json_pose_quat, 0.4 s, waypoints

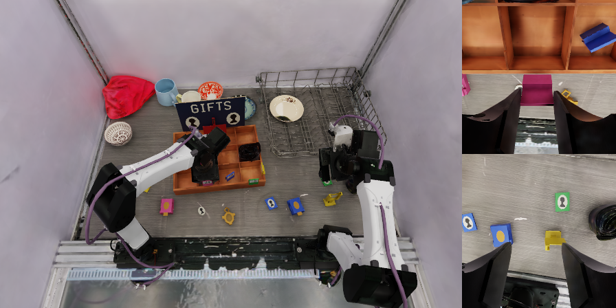R 214 -315 192, 56 10 -82, 18 -98 0, 58. L 228 95 105, 26 3 -97, 10 -99 0, 35. Camera -167 -5 978, 50 1 -87, -1 -100 -2
{"right": {"position": [0.214, -0.315, 0.192], "rotation": [0.025, -0.950, -0.086, -0.299], "gripper": 0.058}, "left": {"position": [0.228, 0.095, 0.105], "rotation": [0.006, -0.990, -0.050, -0.130], "gripper": 0.035}}

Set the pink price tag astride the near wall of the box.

{"left": {"position": [0.226, 0.095, 0.096], "rotation": [0.011, -0.990, -0.049, -0.135], "gripper": 0.000}}
